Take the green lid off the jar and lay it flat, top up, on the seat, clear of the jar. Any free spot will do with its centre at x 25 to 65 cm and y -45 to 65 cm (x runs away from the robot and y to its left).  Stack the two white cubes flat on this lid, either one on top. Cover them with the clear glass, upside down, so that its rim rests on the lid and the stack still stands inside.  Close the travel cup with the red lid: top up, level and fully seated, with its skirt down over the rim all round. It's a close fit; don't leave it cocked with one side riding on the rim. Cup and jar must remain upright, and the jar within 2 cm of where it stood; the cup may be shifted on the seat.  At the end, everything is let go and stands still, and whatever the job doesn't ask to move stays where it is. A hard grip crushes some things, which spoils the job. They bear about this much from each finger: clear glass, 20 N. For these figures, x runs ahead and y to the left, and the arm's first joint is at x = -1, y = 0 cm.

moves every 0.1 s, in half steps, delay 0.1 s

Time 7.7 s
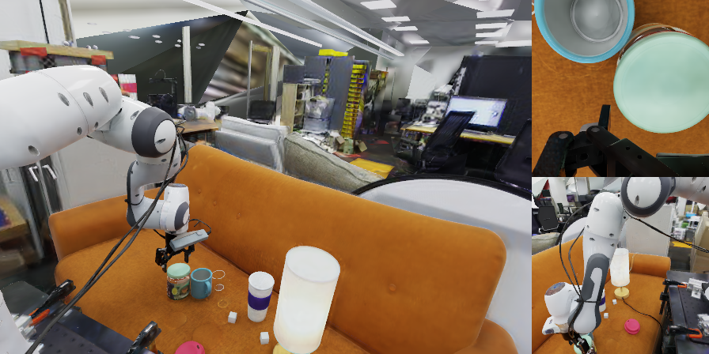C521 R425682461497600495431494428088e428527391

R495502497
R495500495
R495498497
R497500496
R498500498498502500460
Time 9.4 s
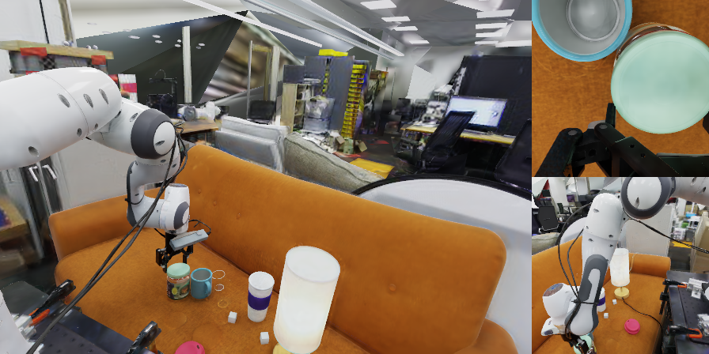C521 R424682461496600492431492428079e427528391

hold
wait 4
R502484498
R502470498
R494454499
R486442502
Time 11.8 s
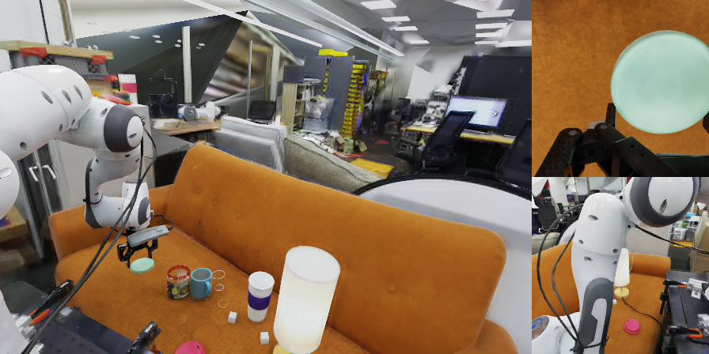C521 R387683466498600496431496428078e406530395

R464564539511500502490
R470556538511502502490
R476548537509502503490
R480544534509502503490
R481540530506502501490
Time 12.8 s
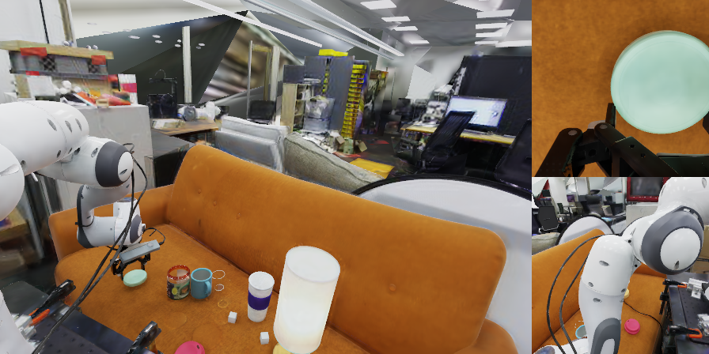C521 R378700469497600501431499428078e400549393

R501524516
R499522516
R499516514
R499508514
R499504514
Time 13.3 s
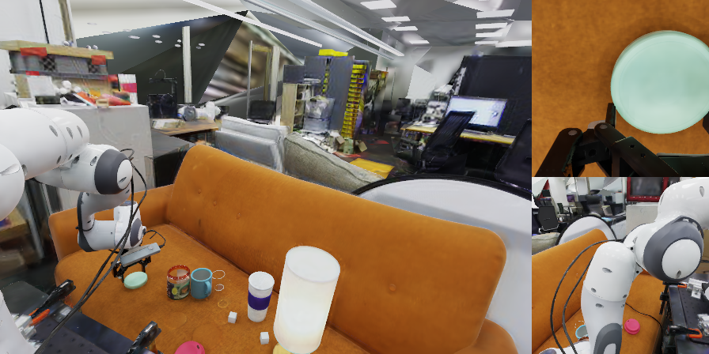C521 R378703469497600502430499428078e399553392

R501502514
R500500512
R500502510
R497502507500498502514
R496502503500498502509
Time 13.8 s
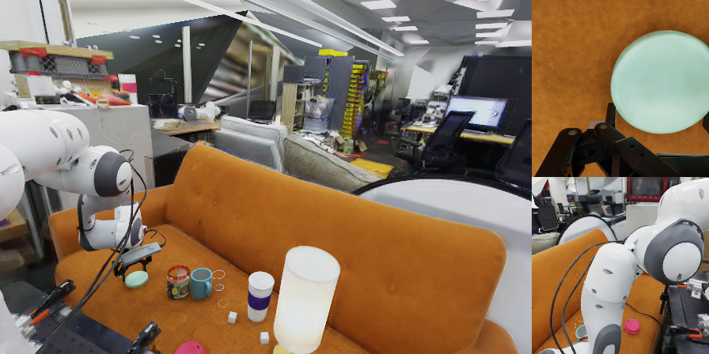C521 R379703471498600502430500429078e399554391

R496502501500498502509
hold
hold
hold
hold
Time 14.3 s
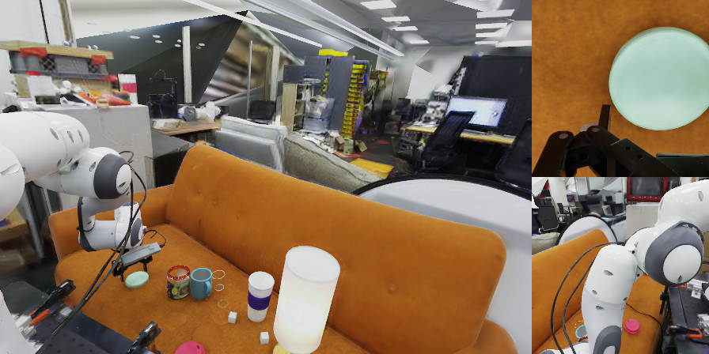C521 R378703471497600502430500428087e399555391

hold
hold
hold
hold
hold
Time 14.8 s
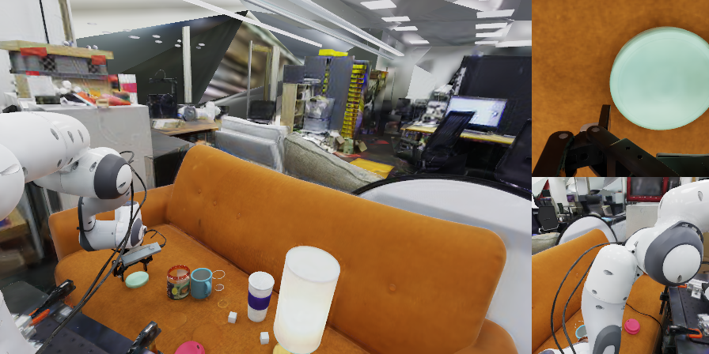C521 R378703471497600502431500428087e399555391

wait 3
R500476498
R500452498
R510428498500514500500
R522410498500526502500
R539400493500542502500
R556396484500552500500
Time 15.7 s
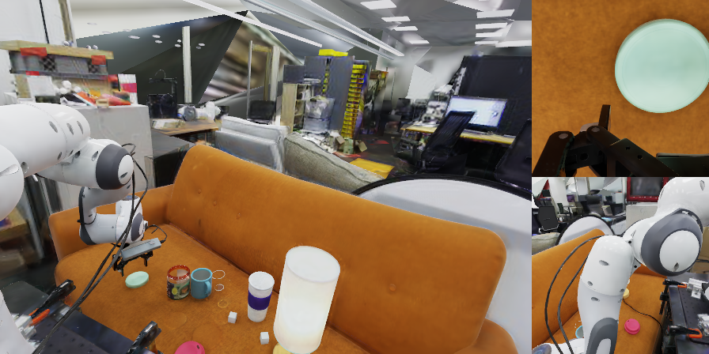C521 R379696473495600503426499432087e400548393

R568398473500558498500
R573398467502560498500
R576404458502562498500
R577408454502562498500
R580416447502562498460
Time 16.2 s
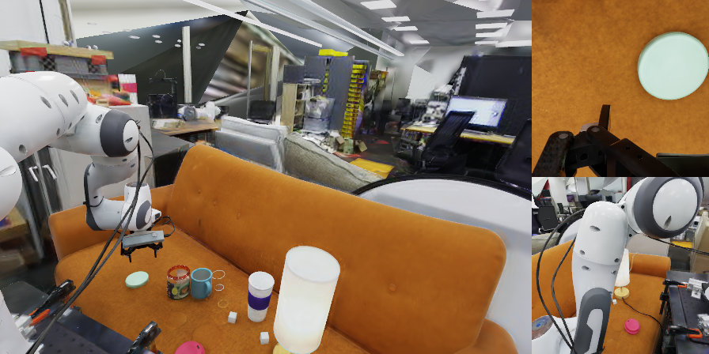C521 R390682473495600506408498460087e404531395

R580422447502560498460
R581430443502560498464
R583436442504560497475
R585444442504560497485
R585452442504560497495
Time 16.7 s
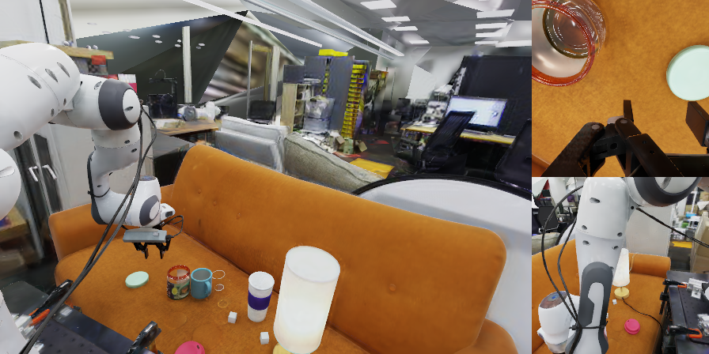C521 R405672465498600508400499494050e407517394

R585458442504560497500
R585464444504560497500
R585470444506560497500
R584474448506560497500
R585480450506560497500
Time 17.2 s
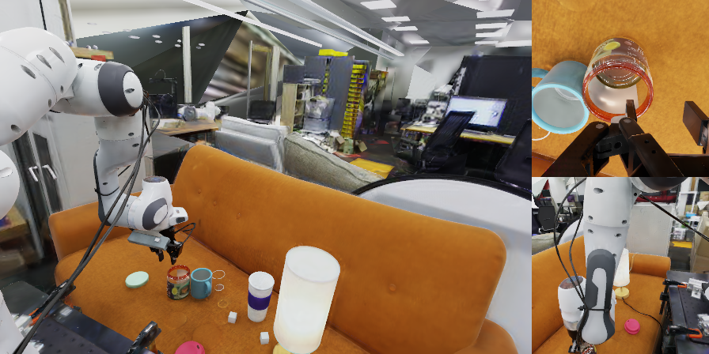C521 R421669455502600509404500529048e410511392

R585482452506560497500
R585486454506560497500
R586488456506560497500
R584492458506558497500
R585494462506558497500
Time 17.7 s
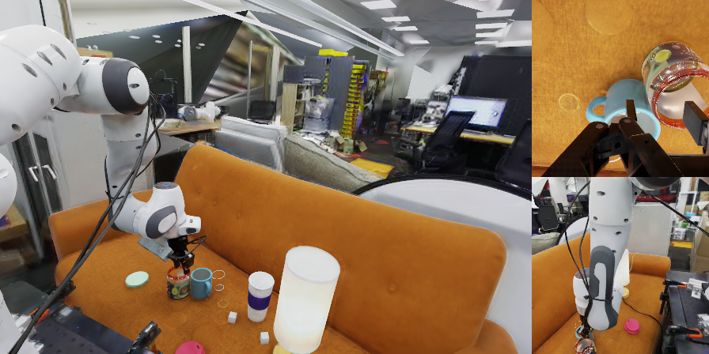C521 R438670446506599508420500560048e414509391

R585500464505560495500
R587504466505560495500
R588512468505560495500
R588518470505558495500
R591522474507558493500
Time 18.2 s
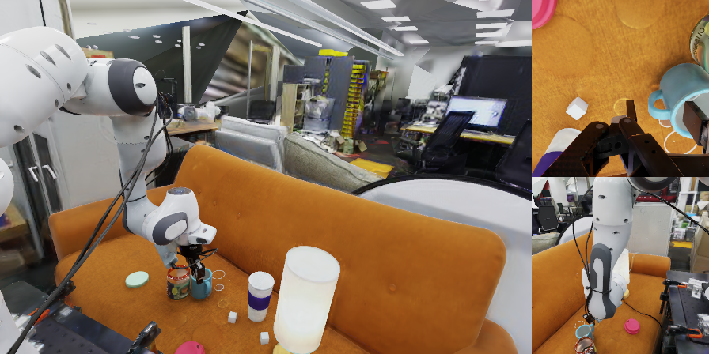C521 R453671437510599505445501584048e419510391

R592526479507560493500
R593530483507560493500
R593534487505558493500
R590538490505556493500
R582538493503552495500
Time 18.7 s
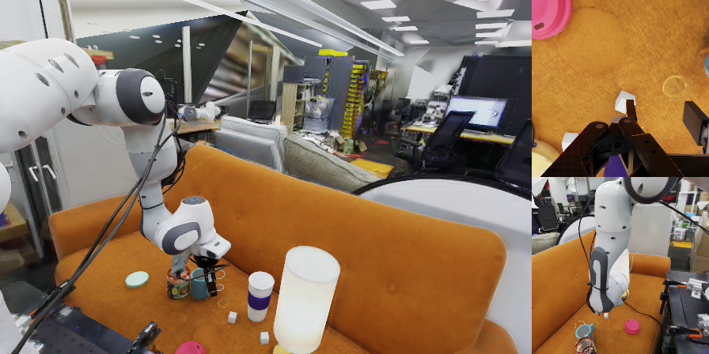C521 R469676429514599502477501597048e423516391

R565534500503544495500
R548536508503534495500
R533538512504528497500
R525536514504522497500
R521534515502520498500
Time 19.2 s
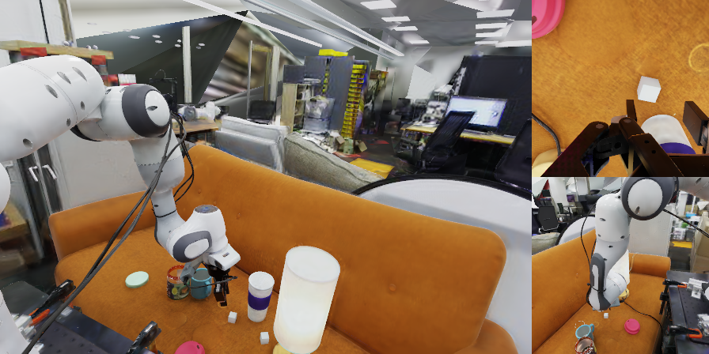C521 R478682426516599499499501600048e425523391

R521528513502516498500
R521524515501514496500
R521520515501514496500
R519518513501514496500
R519518513501512496500
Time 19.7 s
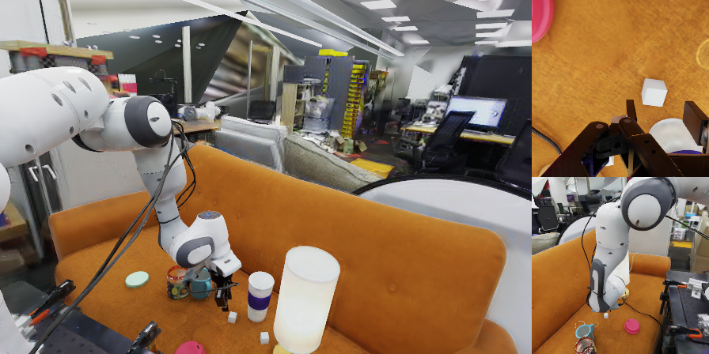C521 R480687426516599498507501600048e425529392

R515512514501510496500
R513508514501508496500
R509502515501506496500
R509498515501506496500
R509498515501506496500
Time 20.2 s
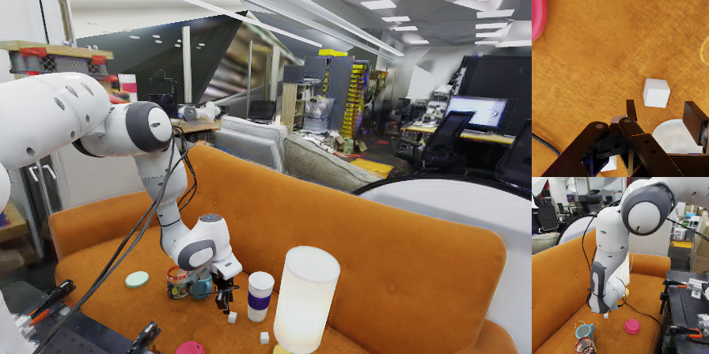C521 R481689426516599498509501600048e425531392

R508496513
R506498511
R503500508
hold
hold
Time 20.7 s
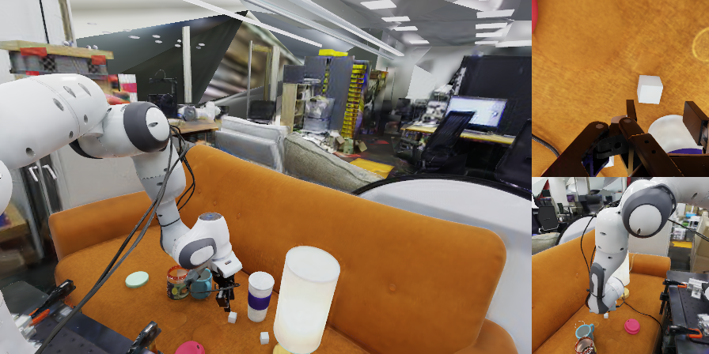C521 R482689428518598498512500599048e424532392

hold
hold
hold
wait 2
R504522499500506502500
R508542499500510502500
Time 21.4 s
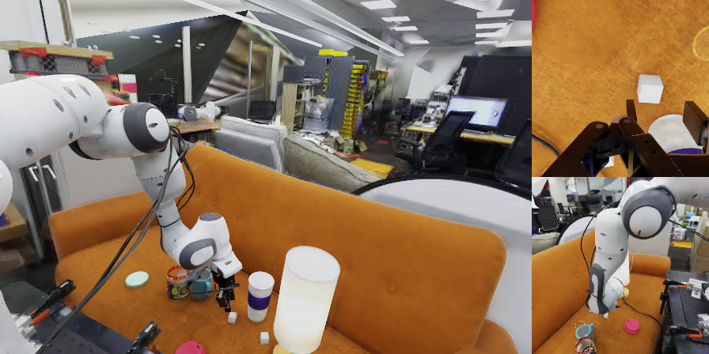C521 R483689427518598498512500599048e424533392

R512554500500512500500
R516558499500512500500
R514554501502510500500
R513546504502506500500
R511536506
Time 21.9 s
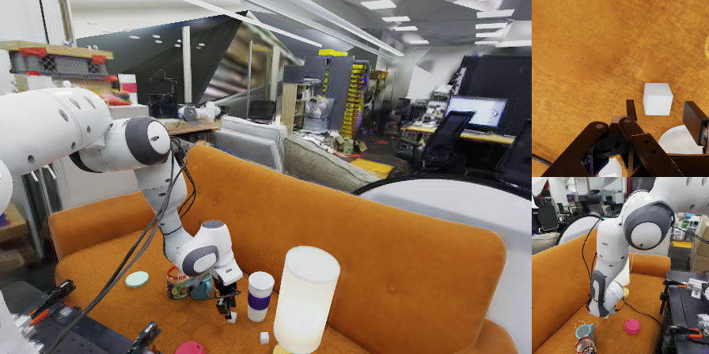C521 R484697426517598496519501598048e424540391

R509530506
R509526504
R509524503
R509524503
R508520501
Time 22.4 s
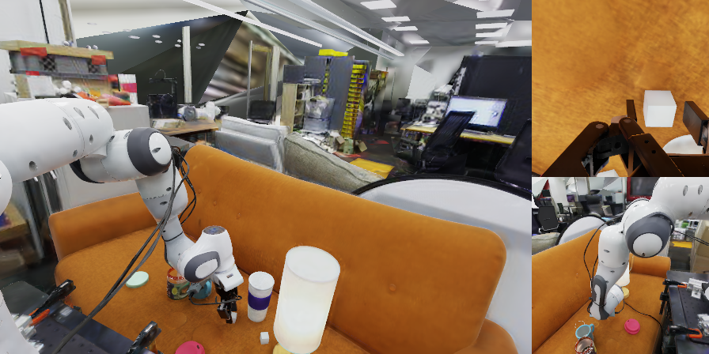C521 R485702427517598496519501598048e424546391

R506514501
R504508501
R504504501
R502502502
hold
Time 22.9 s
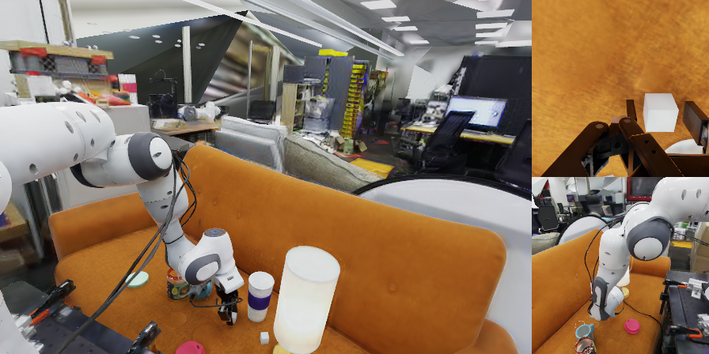C521 R485704427517598496519500598048e425548390

hold
R500502500500502500460
R500502500500502500460
R498502500500502500460
R500500500500500500466
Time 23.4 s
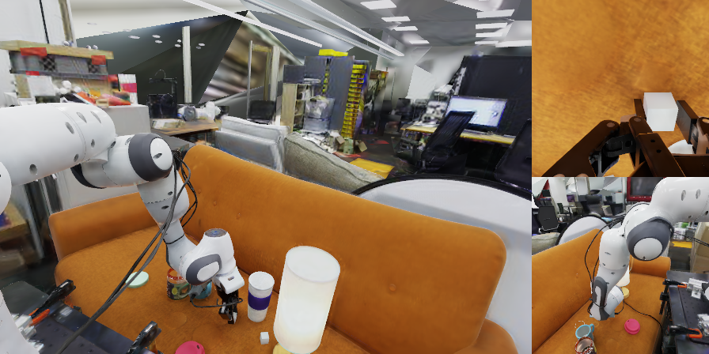C521 R486704427517599496520500598030e425548390

R500500500500500500475
R500500500500500500475
R500500500500500500475
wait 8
R494480501500498500490
R488460502
R460432505500486500490
R434406508500474500490
R410392510498466502490
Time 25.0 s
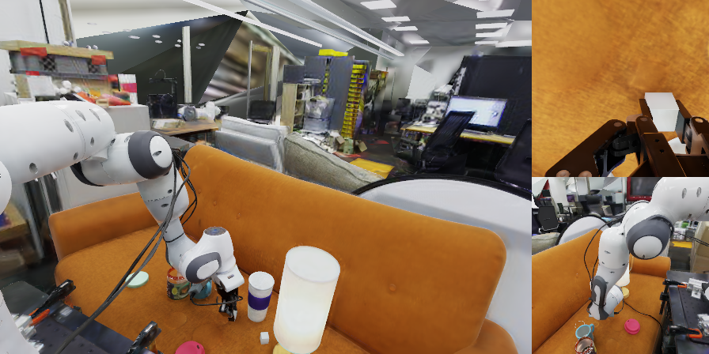C521 R485701428517598497519499598025e424545390

R398388508496462503490
R399392504496462503490
R405398501496462503490
R410406498496462501490
R414412499496464501490
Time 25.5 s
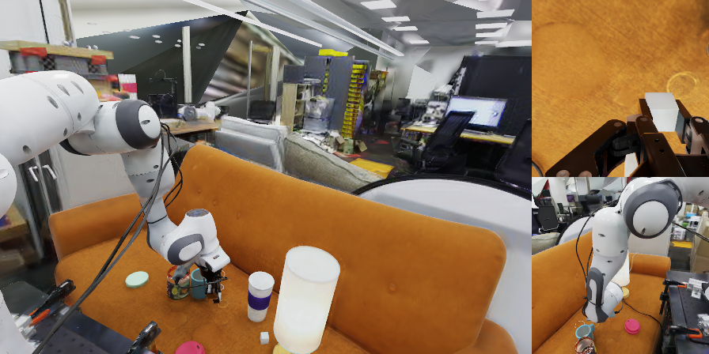C521 R469687434516599500501499600025e417530393

R415416503498464500490
R414420507498464500490
R413424512498462500490
R411428516498462500490
R414432518498462500490
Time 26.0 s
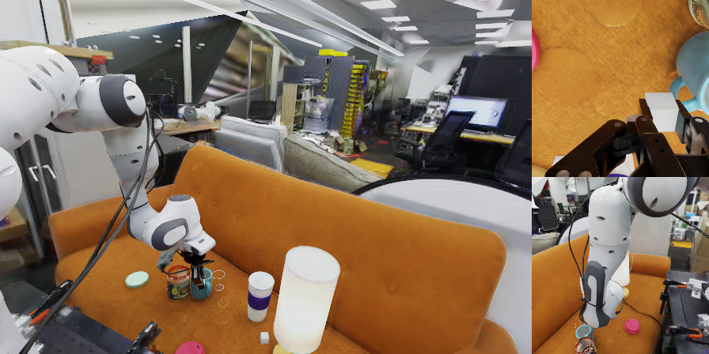C521 R454677439515599502482500598025e409518394

R412438520500462500490
R410444520498462500490
R412448520498462500490
R411456524498460500490
R409464524498460500490
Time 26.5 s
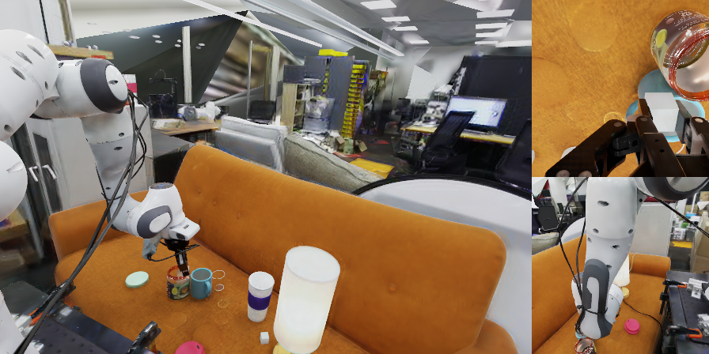C521 R438670446514599506463500593025e400512393

R411468524496462501490
R411478526496462501490
R410484530496460501490
R413490536498460500490
R415500538498460500490
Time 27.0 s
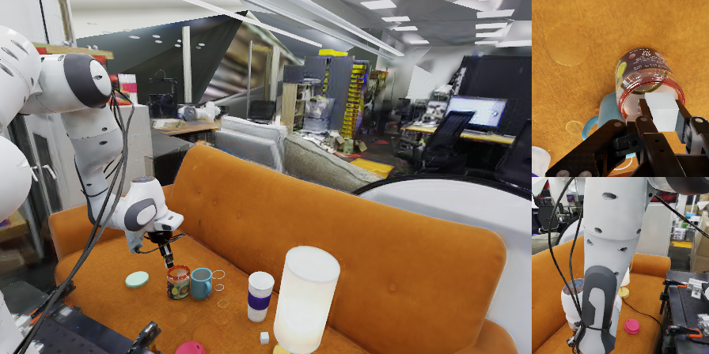C521 R422668452513599508445500584025e392510391

R415512538498460500490
R417520537498460500490
R419532537498458498490
R419540537498458498490
R419544537500458498490
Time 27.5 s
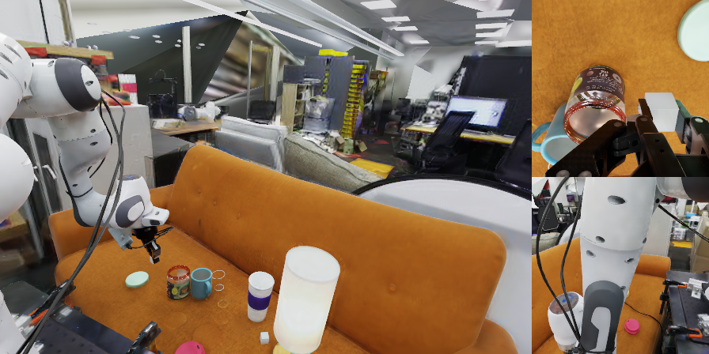C521 R405670459510599509429501570025e386514391

R419548537500458498490
R425550534500460500490
R433548532500462500490
R446540528500468500490
R459538522500474498490
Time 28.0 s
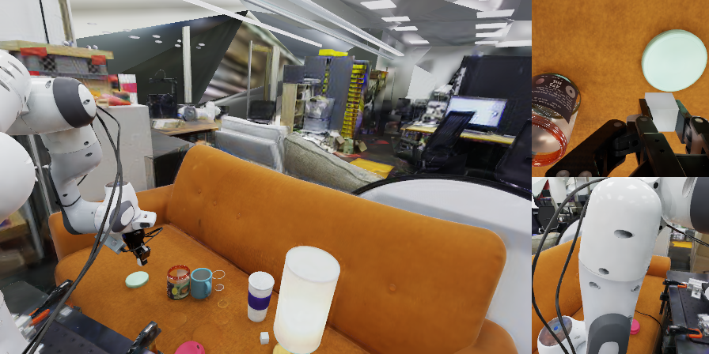C521 R391678464508599511416501555025e382522392

R469536518500478498490
R474532513500480498490
R479530510500482500490
R481524509500484500490
R483520507500486500490
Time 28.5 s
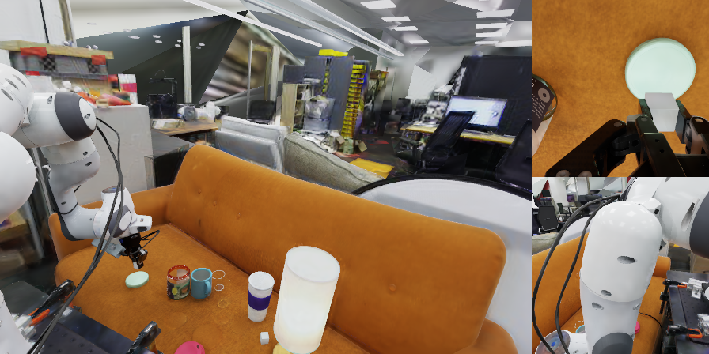C521 R387684466507599511412501547025e381529392

R483518507500486500490
R483518507500486500490
R485516505500486500490
R487512504500488500490
R490506502500490500490
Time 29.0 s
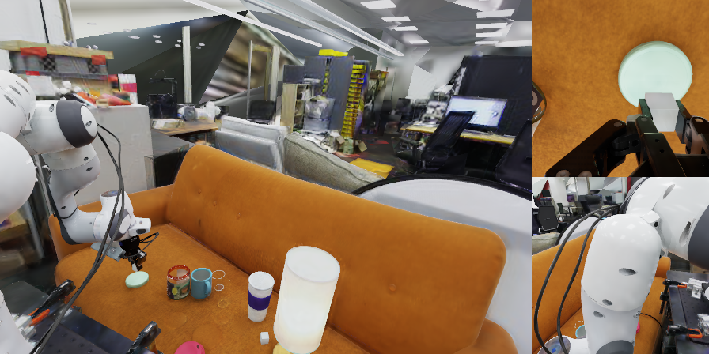C521 R385687467507599512410501545025e381533392

R492502501500490500490
R492500501500490500490
R492500501500492500490
R494500501500494500490
hold
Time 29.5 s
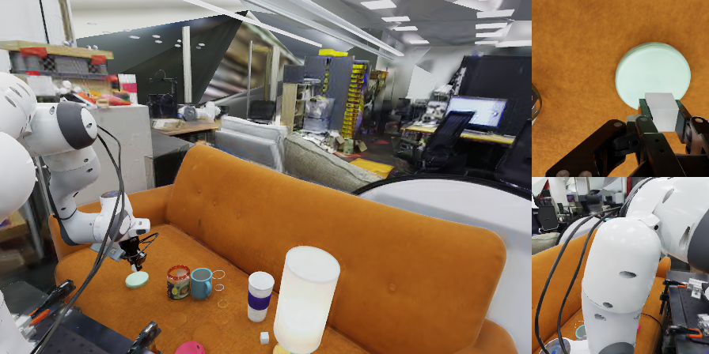C521 R384688467507599512409501542025e381534392

hold
hold
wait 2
R500516500
R500530498
R500538498
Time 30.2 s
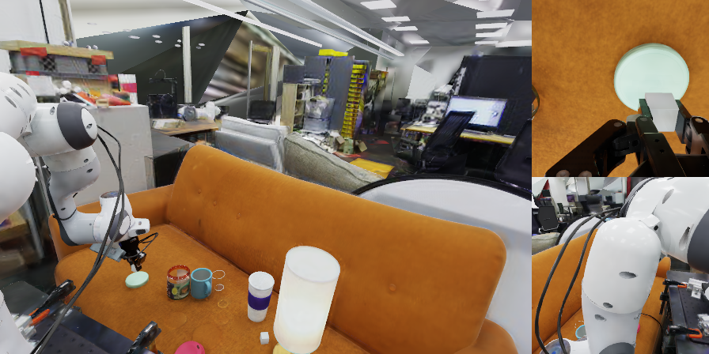C521 R384688467506599512409501541025e381535391

R500540500
R500536502
R499528506
R499522506
R497520507
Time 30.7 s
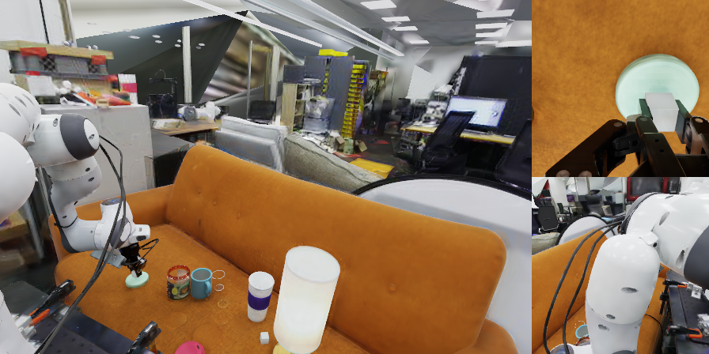C521 R384694466507599512408501540025e381540391

R497520505
R499520504
R499514504
R499508504
R498504502
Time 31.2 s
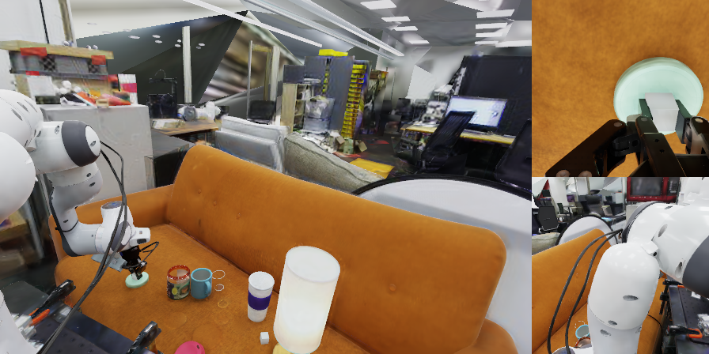C521 R384697466506599512408501540025e381544391

hold
R500502500500502500521
R500502498500502500521
R500502498500502500521
R500502498500502500512
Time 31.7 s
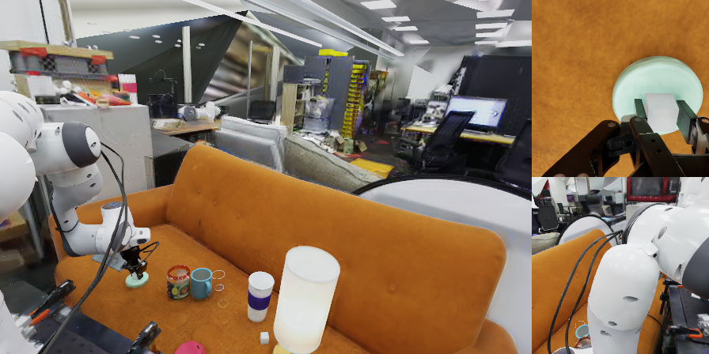C521 R384698467506599512408501540038e382544391

hold
hold
hold
hold
hold
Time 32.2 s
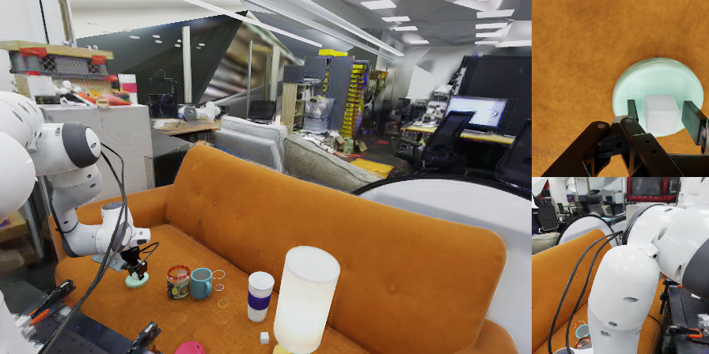C521 R384698467506599512409501541046e382544391

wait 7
R500474500
R500452500
R517430493502508500500
R533412480504518497500
R554406464506526497500
R568406449507530495500
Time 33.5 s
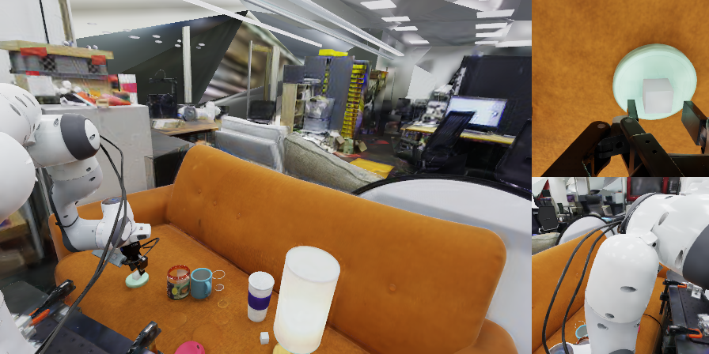C521 R385692468507599514410500544046e381539391

R574412438507532493500
R575418432507530493500
R577424429507528493500
R576428427507528493500
R577432429507526493500
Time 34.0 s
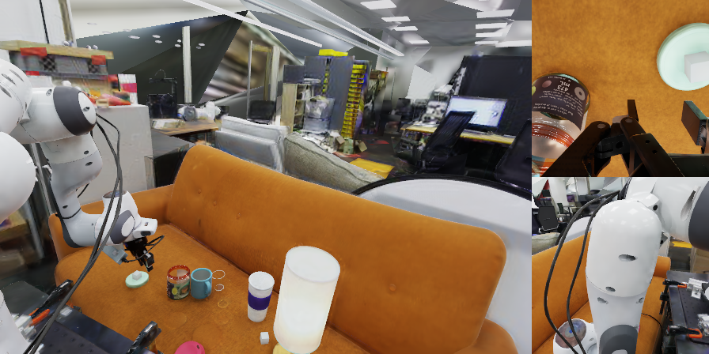C521 R398681461512598517419500559046e381526392

R581438429507526493500
R581442431509524492500
R581448431509524492500
R583454432507522493500
R585460432507522493500
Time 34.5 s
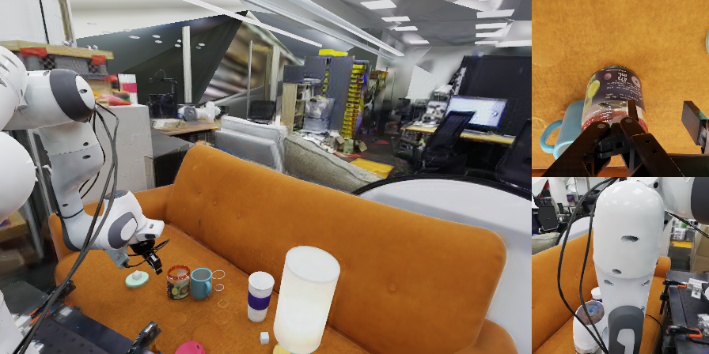C521 R412675450519596519428500570046e383518391

R584462436507522493500
R586466438507520493500
R588470437507520493500
R587474440507520493500
R587478442507518493500
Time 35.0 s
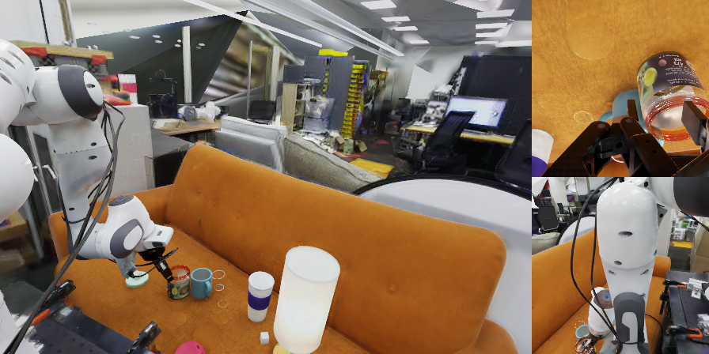C521 R427672440525595519437501578046e388516392

R587482442507518493500
R585486444507516493500
R586494446507516493500
R586500448507516493500
R585504450507514493500
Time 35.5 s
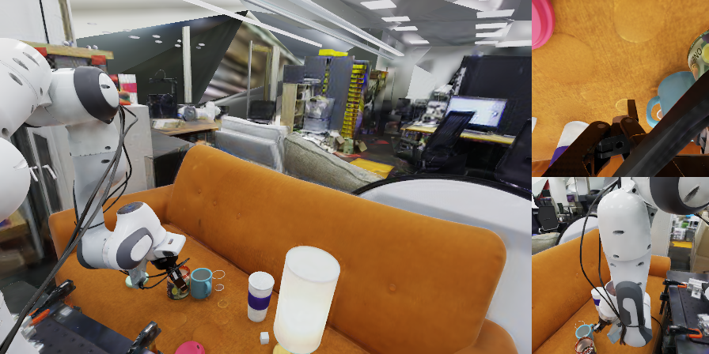C521 R443672430531593519445501584046e397517393

R587508452507514493500
R587512452507512493500
R585514454505510493500
R588516458505510493500
R591516463507510493500
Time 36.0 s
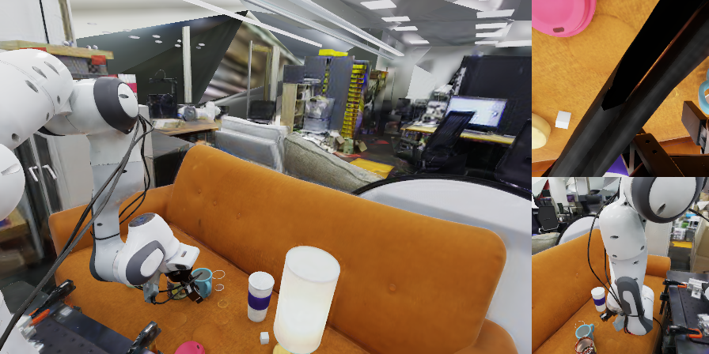C521 R458674421535592518453501588046e407521394

R592516469507510493500e545540500
R596518471506508491500e544544498
R601520472506508491500
R597520474506508491500
R598522478506508491500
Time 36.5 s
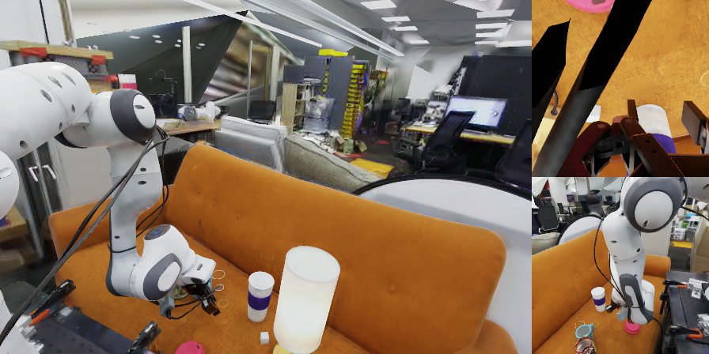C521 R474678413539591516459501591046e416527394

R602522480506506491500
R600522482506506491500
R601522484504506491500e546550486
R597522487504506491500
R588520490504504491500
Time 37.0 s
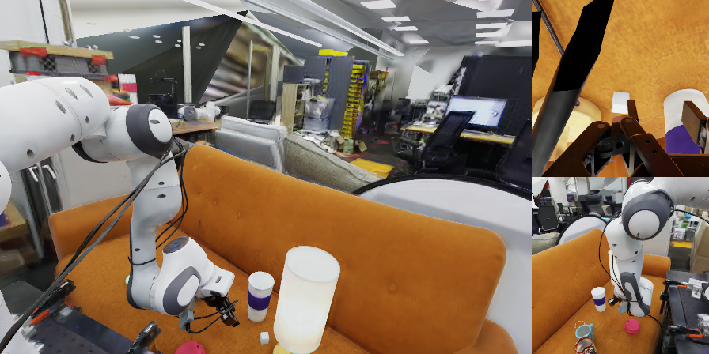C521 R490683408543589515465501594046e426534391

R574518495505502493500
R559520498503502493500
R549520499
R539520501
R533520502
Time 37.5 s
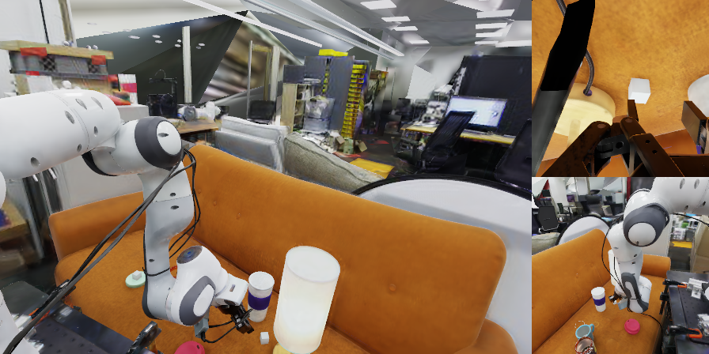C521 R501686406545588516467500594046e432540389

R529516501
R529514501499500496500
R528512499
R528512499
R526510499
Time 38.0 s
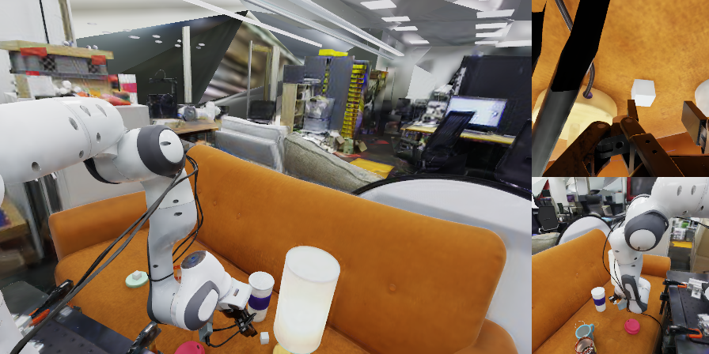C521 R504690407546587516467500595046e433544388

R522506498
R518502499
R516498499
R514496499
R514496498
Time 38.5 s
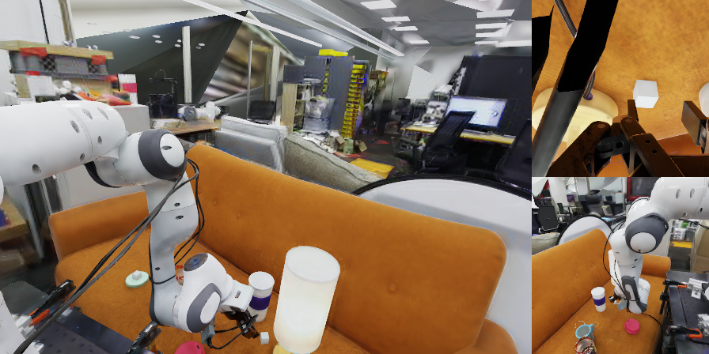C521 R505691407546587516467500595046e434546387

R512496498
R508498499
hold
hold
hold
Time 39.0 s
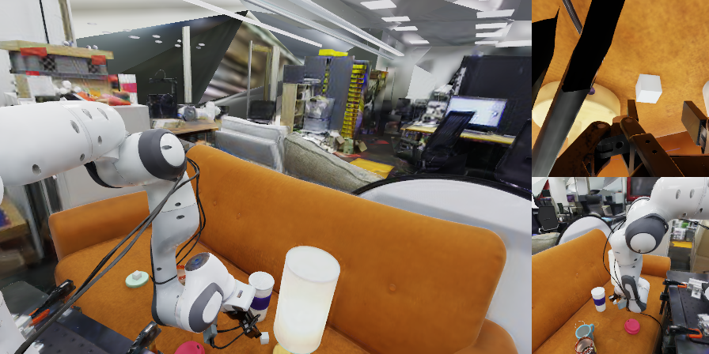C521 R507690406547587516467500595046e434546387

hold
R513520502
R521536504
R530546507
R530546507
R528544509
R522538510
